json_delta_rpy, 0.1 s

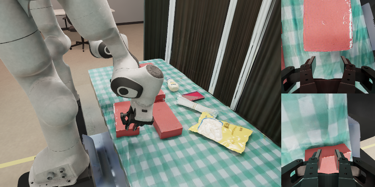R 274 -198 83, -20 27 -94, -95 20 26, 25. L 313 84 90, -8 -26 -96, -98 19 3, 45. Camera 98 -792 654, 30 79 -53, 94 -35 0

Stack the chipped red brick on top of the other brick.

{"right": {"grip": 0.30}, "left": {"rotation": {"roll": -0.1, "pitch": 0.1, "yaw": 0.0}}}
